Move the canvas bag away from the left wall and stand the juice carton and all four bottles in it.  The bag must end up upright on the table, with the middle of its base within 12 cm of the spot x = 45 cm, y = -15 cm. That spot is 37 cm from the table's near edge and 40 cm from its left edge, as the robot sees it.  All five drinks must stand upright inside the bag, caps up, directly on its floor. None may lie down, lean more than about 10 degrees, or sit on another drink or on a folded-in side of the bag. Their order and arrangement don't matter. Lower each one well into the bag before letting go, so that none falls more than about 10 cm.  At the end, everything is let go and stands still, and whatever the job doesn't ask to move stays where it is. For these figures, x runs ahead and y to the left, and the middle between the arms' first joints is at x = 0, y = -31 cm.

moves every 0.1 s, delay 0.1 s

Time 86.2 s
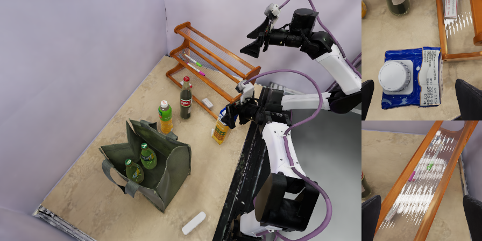C556 R561619431412517545544489589091 L545663370448550569581502559090

L493514507
L495508506
L496507505
L495508505
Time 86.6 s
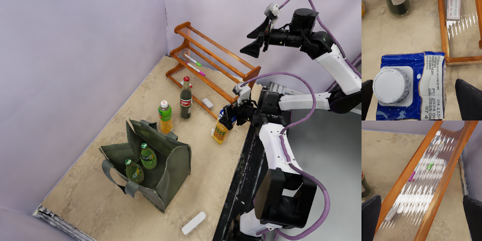C556 R561619431412517545544489589091 L544667372447550569580502560090

L495511504
L495513504
L496511504
L497507504
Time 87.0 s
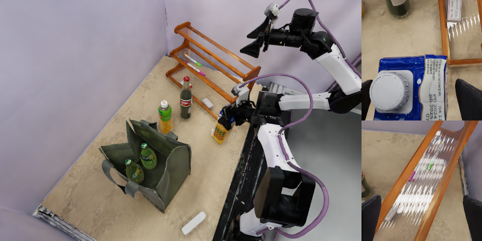C556 R561619431412517545544489589091 L543669372447549569580501560090

L498505503
L498504502
L498504501
L498504501498502499500
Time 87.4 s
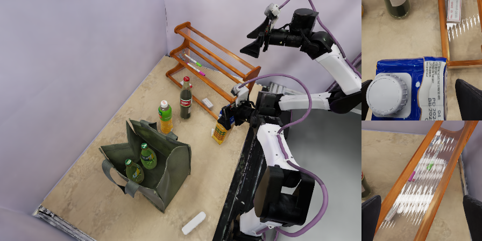C556 R561619431412517545544489589091 L543669373447549569580501560090

L498504500
L500503500
L501502500
hold
